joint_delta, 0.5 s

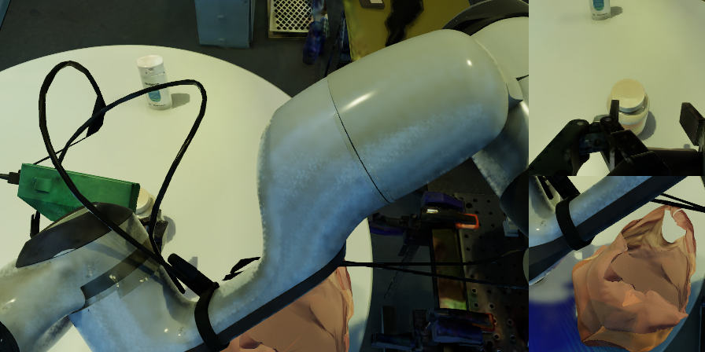R joints 18 49 -1 -71 -44 92 -51, 684 27 127, -10 -74 -66, -99 14 -1, 60. Camera 473 395 815, 4 -54 -84, -100 -7 0

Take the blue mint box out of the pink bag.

R468361526340651519664485
